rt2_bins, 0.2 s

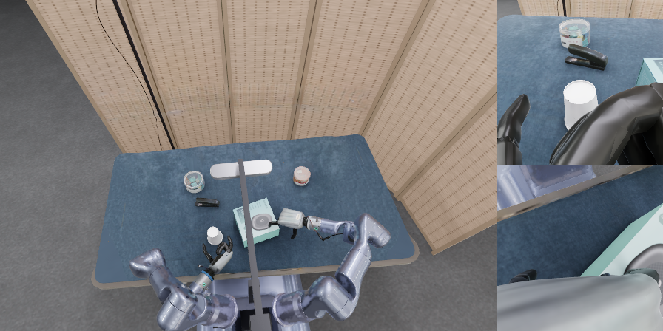R 337 -131 90, -35 40 -85, 45 87 22, 103, tips -17 67 142, -21 155 144, -31 82 98, -43 82 79, -60 84 69. L 285 161 147, 89 30 -36, 30 -95 -5, 97, tips 1 65 146, 7 148 154, 20 80 98, 33 81 79, 48 86 68. Camera -102 9 1342, 54 0 -84, -4 -100 -2

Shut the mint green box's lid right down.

0 126 121 141 128 128 128 0 128 128 128 128 128 128 128 128 128 128 128 128 128 128 128 128 128 128 128 128 128 0 128 128 128 128 128 128 128 128 128 128 128 128 128 128 128
